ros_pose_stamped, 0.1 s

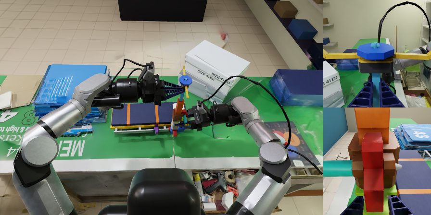R 448 -115 194, -3 98 -20, 100 4 3, 32. L 441 -112 421, 4 -100 4, -100 -4 -2, 11. Camera -5 -1 922, 59 -6 -81, -4 -100 4
right_pose: {position: {x: 0.4477, y: -0.1154, z: 0.1935}, orientation: {x: -0.532, y: -0.564, z: -0.445, w: 0.448}}
right_gripper: {position: 0.0320}
left_pose: {position: {x: 0.4409, y: -0.1118, z: 0.4207}, orientation: {x: 0.495, y: -0.486, z: 0.525, w: 0.493}}
left_gripper: {position: 0.0107}

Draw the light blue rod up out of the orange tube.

right_pose: {position: {x: 0.4478, y: -0.1154, z: 0.1935}, orientation: {x: -0.532, y: -0.564, z: -0.445, w: 0.448}}
right_gripper: {position: 0.0000}
left_pose: {position: {x: 0.4409, y: -0.1117, z: 0.4548}, orientation: {x: 0.494, y: -0.488, z: 0.527, w: 0.490}}
left_gripper: {position: 0.0000}
